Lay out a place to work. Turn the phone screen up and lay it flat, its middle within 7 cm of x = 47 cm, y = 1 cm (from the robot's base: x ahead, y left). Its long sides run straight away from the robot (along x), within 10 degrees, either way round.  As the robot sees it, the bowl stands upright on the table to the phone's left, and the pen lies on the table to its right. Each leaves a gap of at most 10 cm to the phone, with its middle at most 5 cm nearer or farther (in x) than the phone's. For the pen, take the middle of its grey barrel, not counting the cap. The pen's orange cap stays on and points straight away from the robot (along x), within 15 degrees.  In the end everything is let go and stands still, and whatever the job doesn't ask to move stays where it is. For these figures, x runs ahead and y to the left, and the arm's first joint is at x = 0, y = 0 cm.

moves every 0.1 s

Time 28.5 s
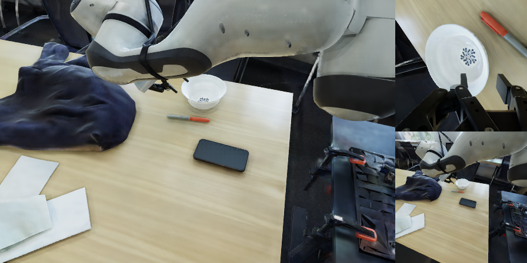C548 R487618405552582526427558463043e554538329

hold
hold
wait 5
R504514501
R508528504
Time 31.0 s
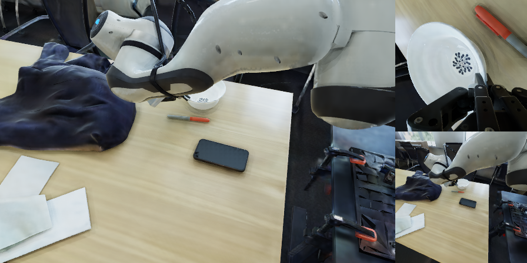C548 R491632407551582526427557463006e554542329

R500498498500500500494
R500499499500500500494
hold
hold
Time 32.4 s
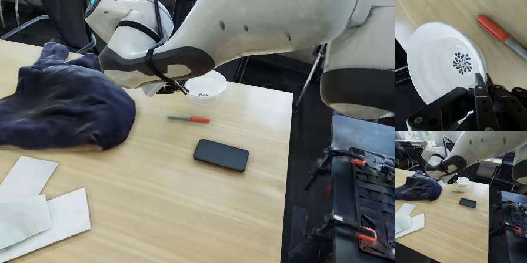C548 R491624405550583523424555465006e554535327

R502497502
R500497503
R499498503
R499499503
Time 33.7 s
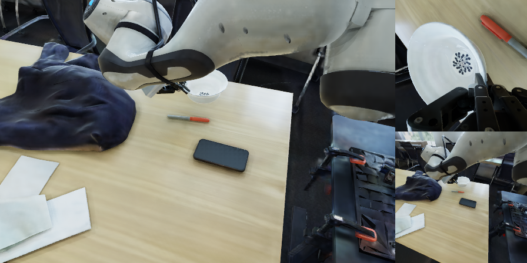C548 R491623405551582524425557466006e554535326

hold
hold
hold
hold
hold
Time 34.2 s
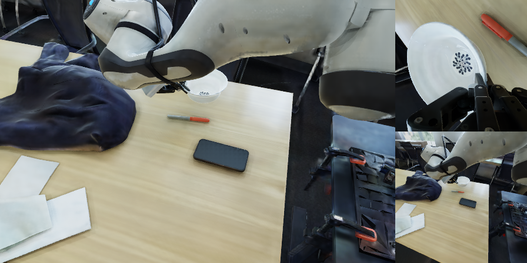C548 R491623405551582524425557466006e554535327

hold
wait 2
R501490484499507503494
R501479470499514506494
R502478456498521508494
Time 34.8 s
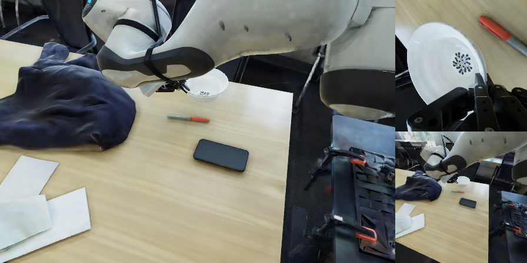C548 R491621403551583522422556473006e554534326

R503480444497525509494
R506486438496527509494
R508492437495528508494
R510496437495528507494
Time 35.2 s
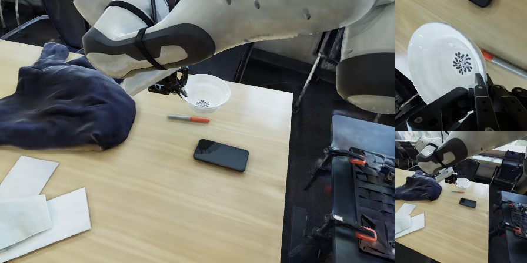C548 R490616390549586511414550493006e555527321

R511498437494529507494
R511499437494529506494
R511499436493530505494
R511498435493530504494
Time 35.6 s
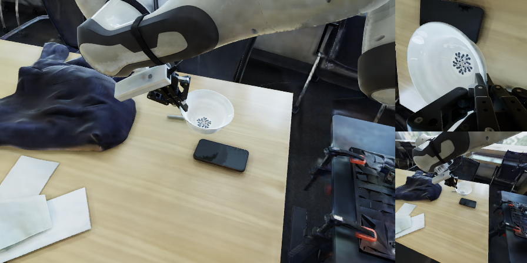C548 R490617375547588497413546516006e556522317

R510498435493530503494
R510498436493530502494
R510498436493530501494
R510499436493530500494
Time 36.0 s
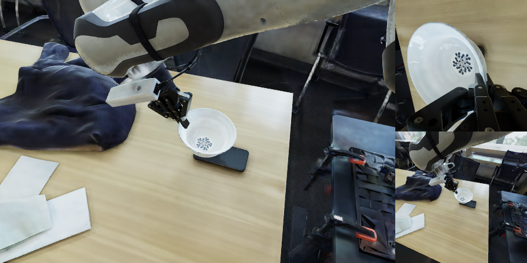C548 R491617360543588482420547538006e558517313

R510499436493530499494
R510501436492530498494
R510502436492530497494
R510510443492527497494
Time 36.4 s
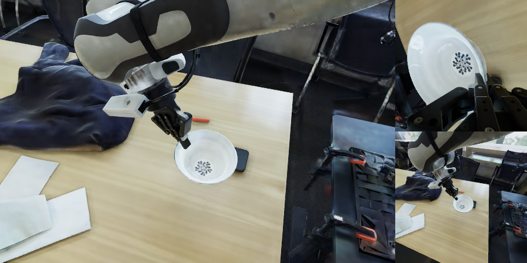C548 R492619345540586468435551556006e559514310

R510515451493524497494
R508517459494520497494
R506514469495516499494
R503514478497512501494
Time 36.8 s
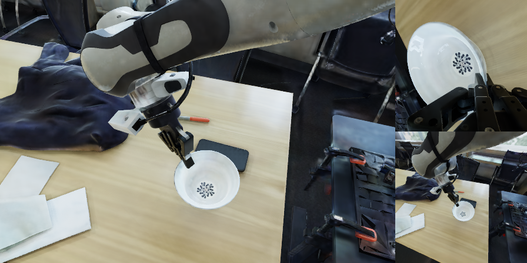C548 R494624335539582459447557563006e559514309

R501515484497509502494
R501515487498508502494
R500515488498507502494
R500514490498506502494
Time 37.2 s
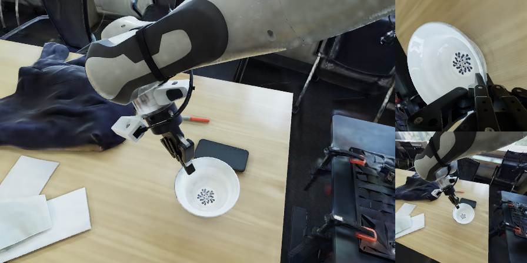C548 R494627333539582457449557564005e559515308

R499511491498506503494
R499511492498506503494
R498511493498506503494
R499512493498505503494
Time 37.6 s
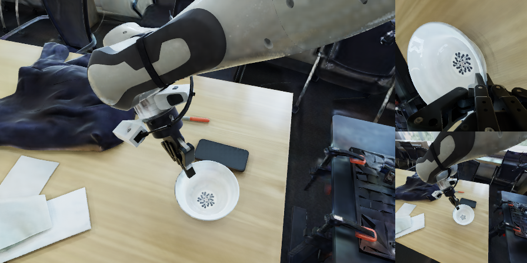C548 R494630333538582457450557565005e559516308

R499510494498505503494
R499507494498505503494
R498504494498505503494
R498503494498505503494
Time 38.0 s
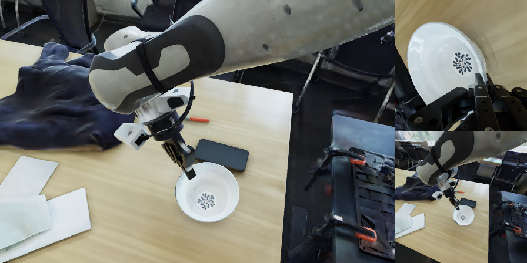C548 R494631333539582458450557565005e558517308

R498502494497505503494
R498502494497505503538
R499502495498505502538
R500500496499503502537
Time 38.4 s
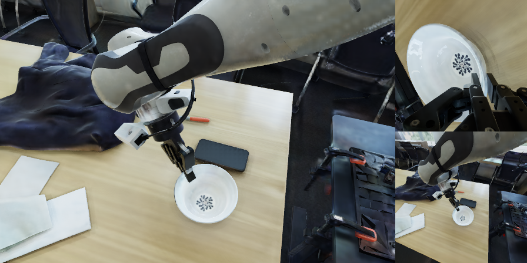C548 R494632332536582455451557565020e558517308

R501499497499502501528
R501498497499501501520
R501498499500501501511
hold
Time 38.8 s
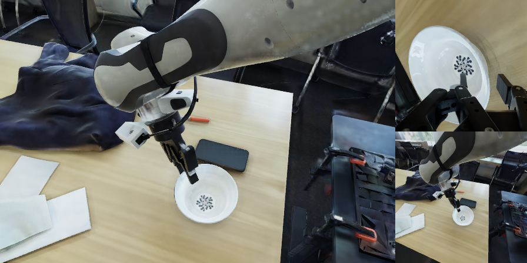C548 R494632331534582454451557566044e559515308

hold
hold
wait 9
R496482508501500499500
R492464516502501499500
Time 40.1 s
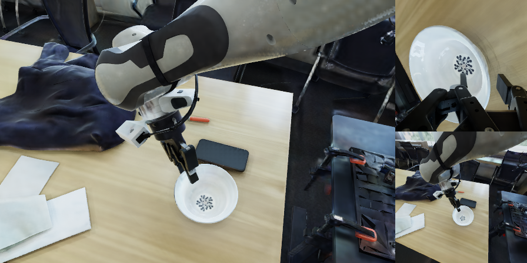C548 R493631332533582454451557567044e559514308

R491460529507505500500
R494460540511508499500
R498470538510508498500
R501484541513511498500
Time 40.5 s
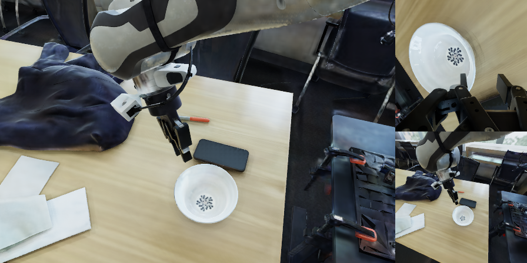C548 R490621342528587458457550575044e561510310

R503497544515513499500
R504502537513511499500
R506504538513511499500
R506504541515513500500
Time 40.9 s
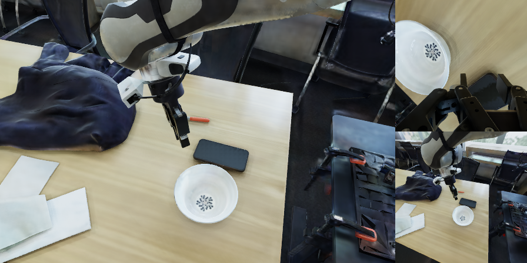C548 R489622354522592466468540586044e562509310

R505502535513511500500
R506502537514512500500
R505502540514514501500
R504501534512511501500
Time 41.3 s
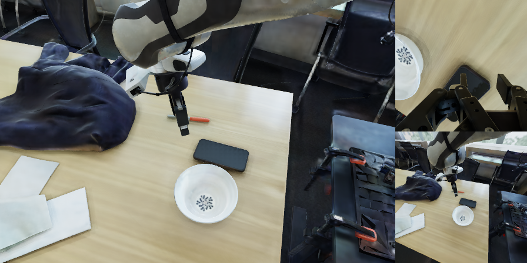C548 R490623365515596476481527594044e562509310

R504502536512512502500
R502503540513514503500
R502503533511512502500
R501504534511513503500
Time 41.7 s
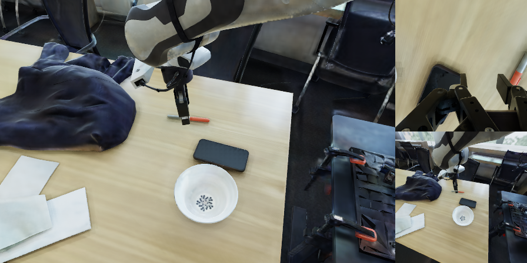C548 R490624376510598485493516599044e562509310

R499504534510513504500
R498505534510513504500
R498508529508511504500
R498510523507508503500
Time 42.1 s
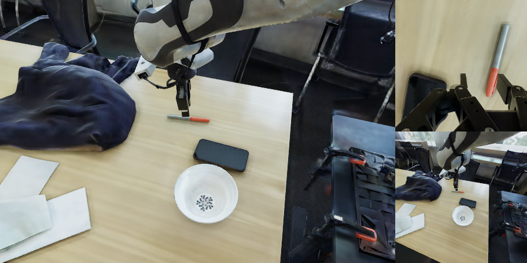C548 R491626386504600493506507600044e561510310

R498511518505506503500
R497510515504505502500
R497508513503504502500
R496506512503503502500
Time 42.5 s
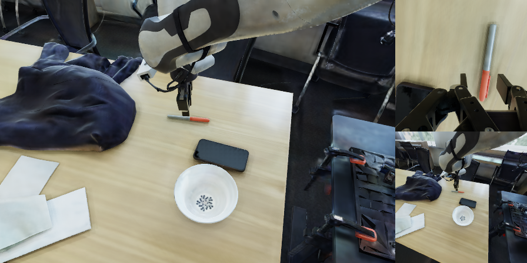C548 R491629389502600497512503599044e561511310

R496505512503503502500
R497505512502503502500
R497505512502503502500
R497504510
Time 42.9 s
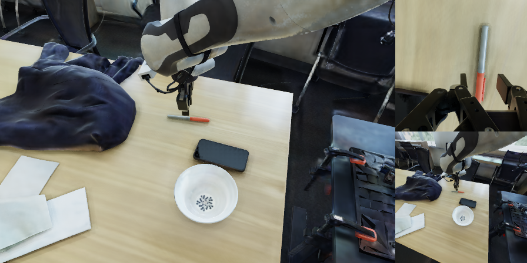C548 R491631392501600500515500599044e560513310

R497502507
R496501505
R496500504
R496500503
R496500503
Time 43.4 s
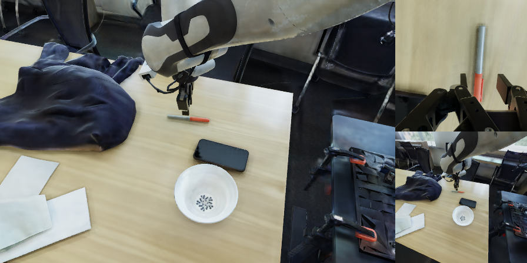C548 R491631392500600500516500599044e560513310

R496500503
R497500503
R497500503
R497500503
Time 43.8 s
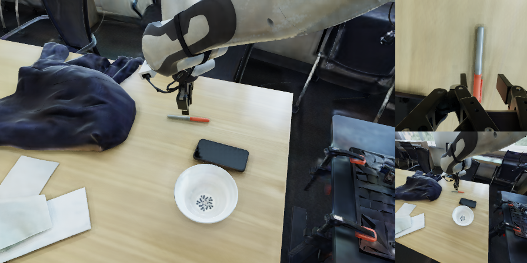C548 R490631393500600500517500599044e560513310

R497500502
hold
hold
hold
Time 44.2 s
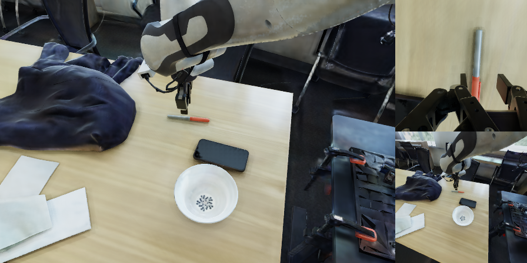C548 R490631394500600501516499599044e559514311

hold
hold
hold
hold
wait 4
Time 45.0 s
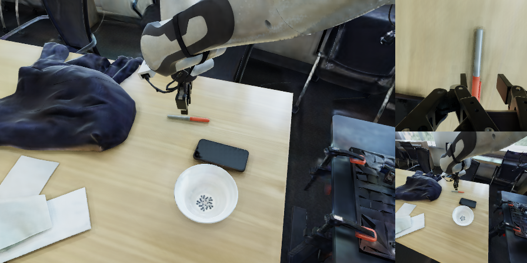C548 R490631393500600500515500599044e559514311

hold
R500508500500499500500
R499515501
R499521501
R498522501500499500500
R497521502
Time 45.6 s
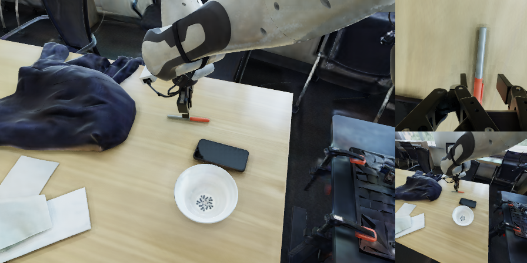C548 R491636393501600499515501599044e558516312

R496517503
R495515503
R495513503
R495513503
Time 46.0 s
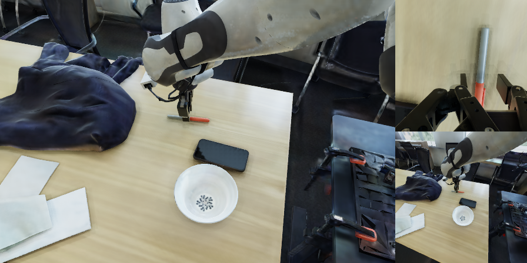C548 R491639393501600498514502599044e557518312

R496513502
R496511502
R496508502
R496506503
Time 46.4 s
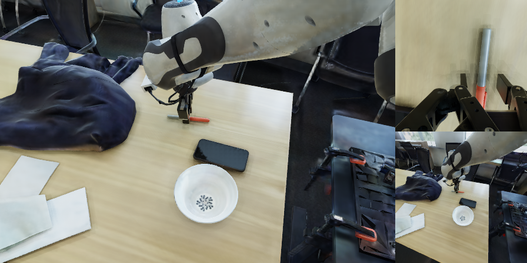C548 R491641393501600498514501599044e557520313

R496504503
R496504503
R497504502
R499502501
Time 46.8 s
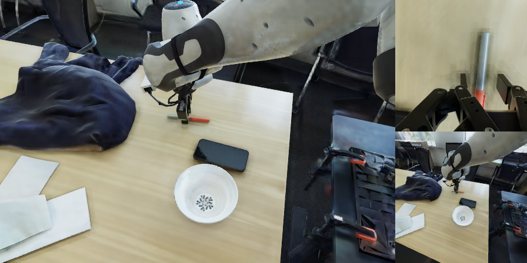C548 R490642394500600500514500599044e557520313

R500501500
hold
hold
hold
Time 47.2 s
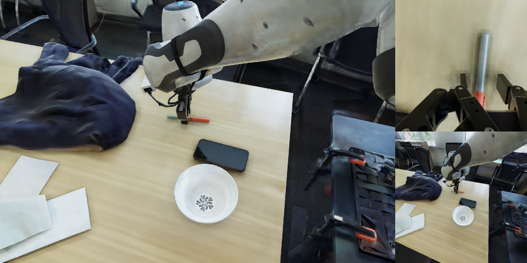C548 R489642394500600500514500599044e557520313

R501500500500500500460
R501500500500500500460
R501500500500500500460
R501500500500500500468
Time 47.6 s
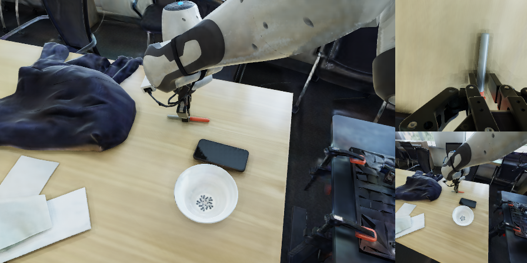C548 R489642394500600500514500599018e557520313

R501500500500500500477
R501500500500500500486
R501500499500500500489
R501500499500500500489
R501500499500500500489
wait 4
R502483499500496500490
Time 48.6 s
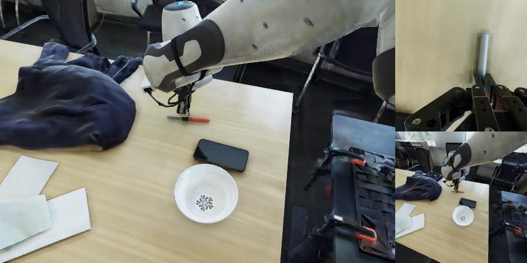C548 R489642394500600500514500599011e557519313

R504465498500491500490
R508459496500484499490
R512458493500479499490
R513469491499484498490
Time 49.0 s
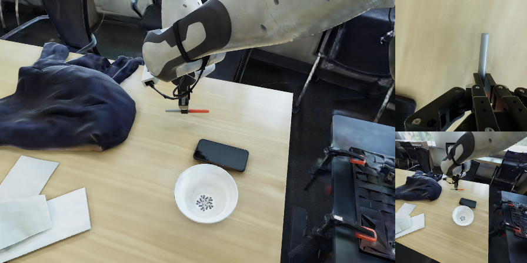C548 R489634395498600501499499600011e559515313

R513480491499490498490
R512489493500495497490
R511493495500498497490
R509494496501499497490
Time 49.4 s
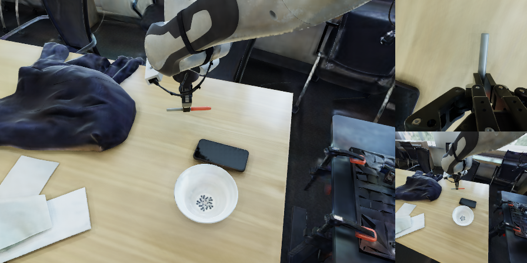C548 R490632393498600500493500600011e560511313

R507493497501499497490
R505493497
R503494498
R503496498
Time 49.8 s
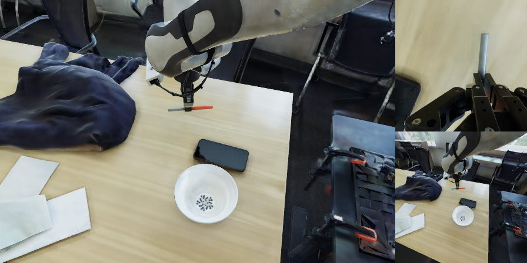C548 R491631393500600501491499600011e561510312

R502498499
hold
hold
hold
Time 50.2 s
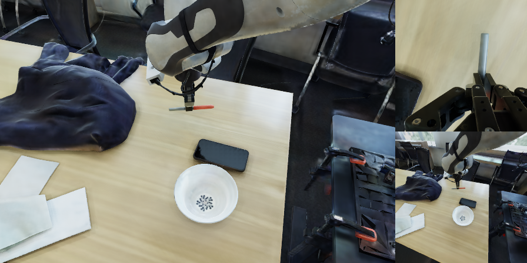C548 R492630392500600500492500600011e561510312

hold
hold
hold
R502499499500492500490
R505497498500484500490
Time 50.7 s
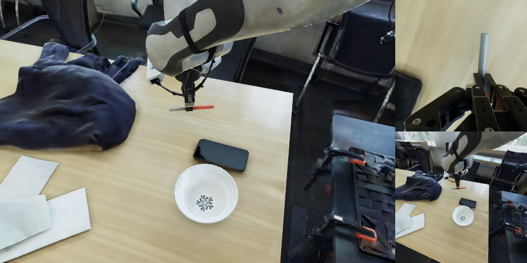C548 R493630392501600501490499599011e561510312

R507497496500476501490
R509498494499473501490
R510499493499472502490
R510500493499471502490
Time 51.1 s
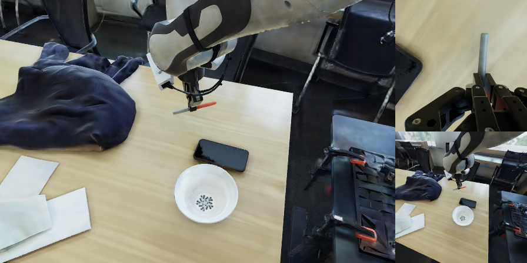C548 R495630391502600500466501594011e563507312

R510500493499471502490
R509500494500471503490
R509499495500471503490
R509499496499471503490
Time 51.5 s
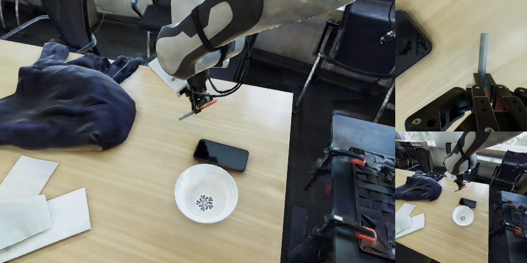C548 R498630389503600501441501581011e565504312

R510499496499471503490
R510499497499471503490
R510499497499471503490
R510499497499471503490
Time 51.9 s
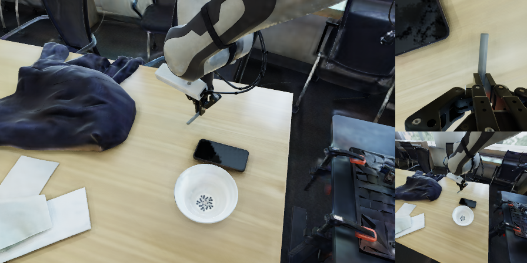C548 R501630387503600500421502561011e568500313

R509499497499471503490
R510499497499471503490
R510499498500471503490
R510499498500471503490
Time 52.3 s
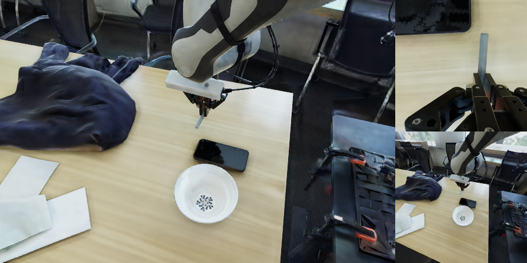C548 R504630385502600500407502536011e570496315

R510499498500471503490
R511499498500471503490
R511499498500471503490
R511498498500471502490
